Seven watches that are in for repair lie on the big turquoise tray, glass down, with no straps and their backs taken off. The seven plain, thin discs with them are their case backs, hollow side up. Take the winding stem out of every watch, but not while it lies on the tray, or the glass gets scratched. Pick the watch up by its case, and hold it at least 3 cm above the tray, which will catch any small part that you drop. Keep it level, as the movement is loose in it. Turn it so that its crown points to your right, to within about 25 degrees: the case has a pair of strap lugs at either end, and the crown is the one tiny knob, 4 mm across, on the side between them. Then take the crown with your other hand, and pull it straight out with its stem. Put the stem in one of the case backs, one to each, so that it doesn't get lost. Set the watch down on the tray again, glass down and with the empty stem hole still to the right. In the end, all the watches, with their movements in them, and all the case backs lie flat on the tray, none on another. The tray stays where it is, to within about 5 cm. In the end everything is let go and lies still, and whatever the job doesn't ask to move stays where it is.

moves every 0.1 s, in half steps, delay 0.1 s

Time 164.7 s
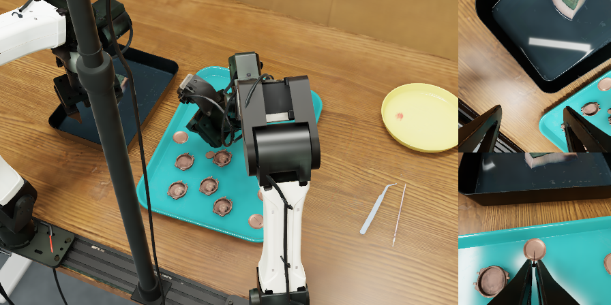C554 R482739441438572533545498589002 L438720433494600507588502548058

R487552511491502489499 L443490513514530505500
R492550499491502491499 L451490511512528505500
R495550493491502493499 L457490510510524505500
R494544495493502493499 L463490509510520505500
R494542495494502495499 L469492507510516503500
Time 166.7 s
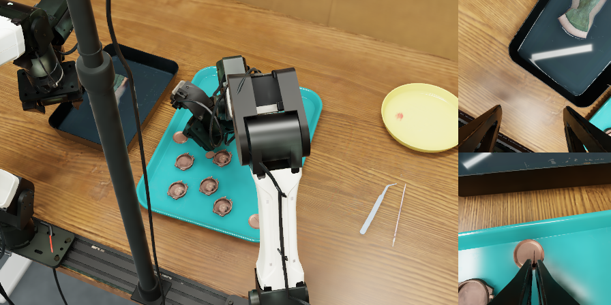C554 R480747443444577531546499589002 L423719436494598520597501524058

hold
R497500494
R491500491
R491498493
R494494499
R500492502
R500490504
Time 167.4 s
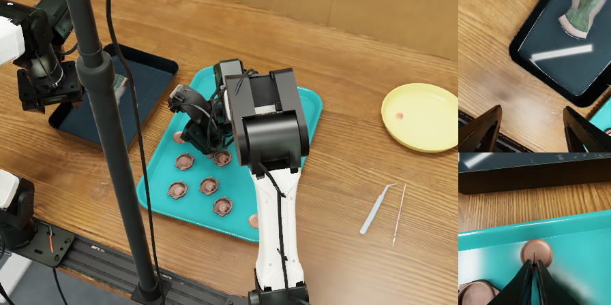C554 R479749441443577529546500589002 L423719436494598520597501524058

R500490504
R500490504
R500490504
R500490504
R500490504
R500490504
R500490504
R500490504
R500492502
R500492502
R500496502
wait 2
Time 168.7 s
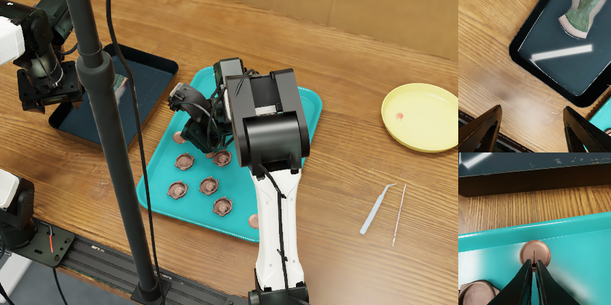C554 R479748441443577530546499589002 L423719436494598520597501524058

hold
R500498502500500500526
R498498504500500500526
R497488506500500500516
R497476508
R497464510
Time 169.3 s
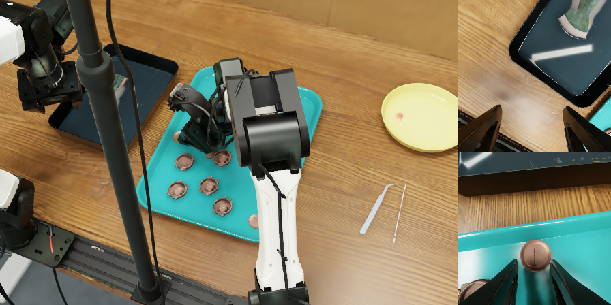C554 R479748441444577529546500589027 L423719436494598520597501524058

R494450518506500503500
R503458512501502492500
R512474501494504481500
R525486490489506469500
R538488485488506461500
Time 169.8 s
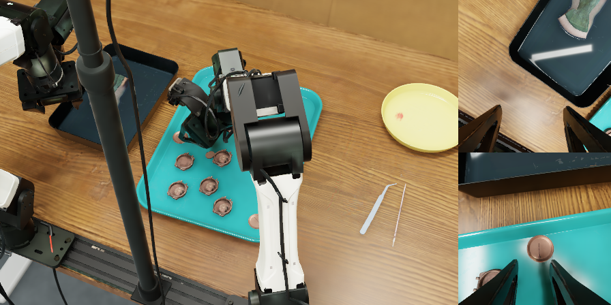C554 R480743438449582525547503588027 L423719436494598520597501524058

R543488488488508455500
R543488496490508455500
R529488507497504468500
R527496507495506467500
R526504502489508465500
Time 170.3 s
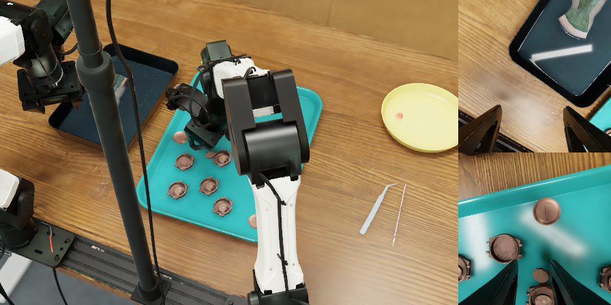C554 R487742433471595515550502586027 L423719436494598520597501524058

R518506504491506469500
R518518506489506471500
R520530500485508470500
R520534498481508470500
R516530502486506477500
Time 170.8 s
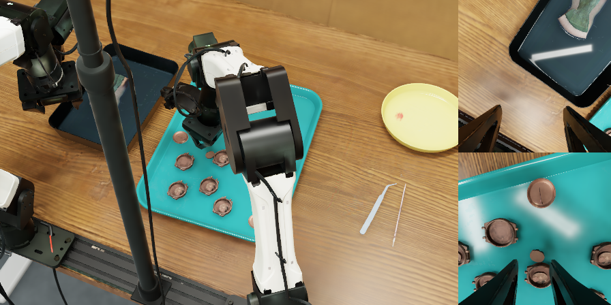C554 R490740431489599508553499585027 L423719436494598520597501524058

R516526504488506477500
R518526498486506477500
R514526499488506479500
R510526503491504485500
R506522505495502489500
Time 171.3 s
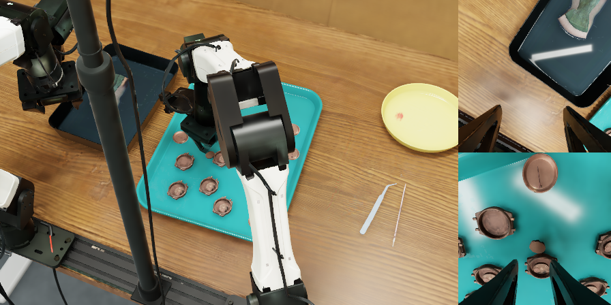C554 R492741430501600501555499583027 L423719436494598520597501524058

R504520504495502493500
R502520502494500495500
R502520502494500495500
R502518498494500495500
R500510500
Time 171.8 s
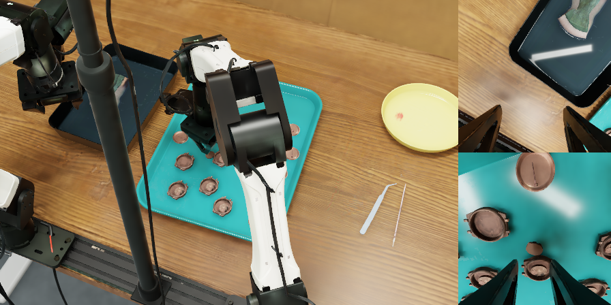C554 R492743431504600499556499583027 L423719436494598520597501524058

hold
hold
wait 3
R498508498
R496516498
R498516498
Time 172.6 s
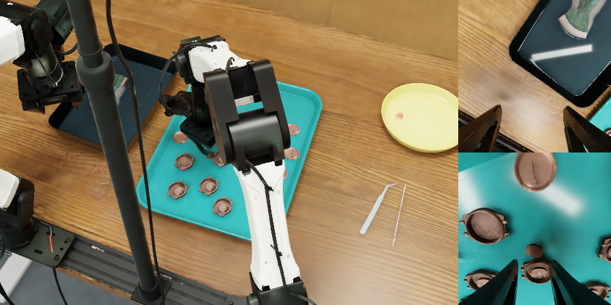C554 R492744431505600498556499583027 L423719436494598520597501524058

R498520498
R500522498
R500522496
R500524496
R500524496
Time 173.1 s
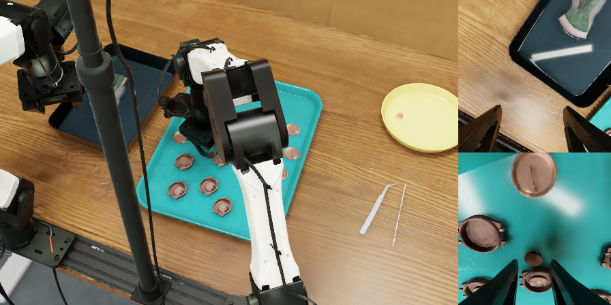C554 R492746432505600499556498583027 L423719436494598520597501524058

R501524494
R501520494
R501516494
R503512494
R503510494
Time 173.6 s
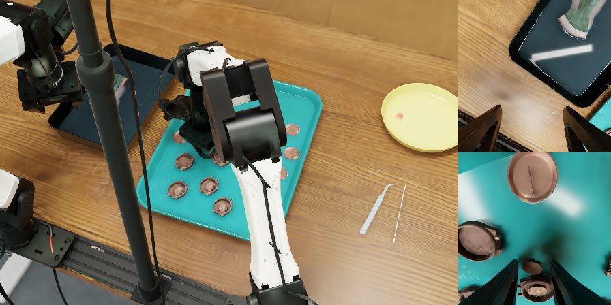C554 R491749432505600498556499583027 L423719436494598520597501524058

R503510494
R503510494
R503510490
R503510488
R503506490
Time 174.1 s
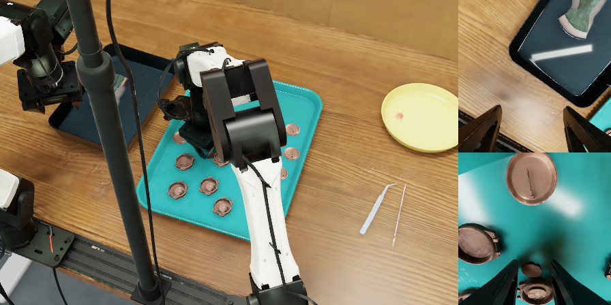C554 R491749432504600499556499583027 L423719436494598520597501524058

R503504494
R503504494
R503502494498500500484
R500502496498500500484
R501502494498500500492
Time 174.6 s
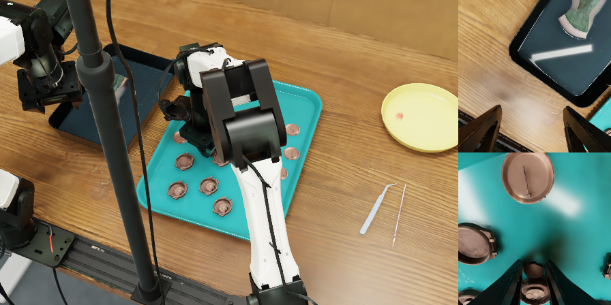C554 R492749432506600500556497583018 L423719436494598520597501524058

R499502494498500502494
R498490496498500502494
R496478498498500502494
R496464502498500502504
R495452506
R478454520508500505500
